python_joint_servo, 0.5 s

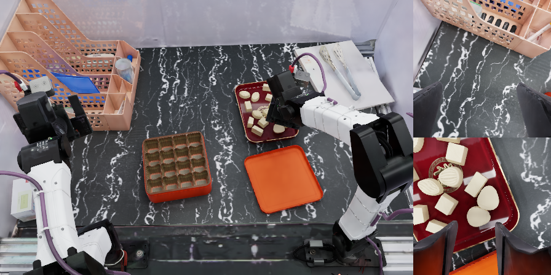R joints 25 97 63 -22 22 36, 382 -181 70, 62 -14 -77, -29 -96 -6, 46. L joints 21 51 51 -33 -3 -1, 265 412 215, 77 33 -54, 40 -92 0, 91. Camera -222 25 929, 53 2 -85, 0 -100 -3
right.servo_j([0.429, 1.700, 1.100, -0.391, 0.381, 0.631])
right.gripper.move(0.046)
left.servo_j([0.364, 0.889, 0.892, -0.572, -0.045, -0.024])
left.gripper.move(0.091)

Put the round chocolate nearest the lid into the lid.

right.servo_j([0.430, 1.826, 1.104, -0.339, 0.381, 0.632])
right.gripper.move(0.052)
left.servo_j([0.357, 0.885, 0.888, -0.572, -0.055, -0.027])
left.gripper.move(0.092)
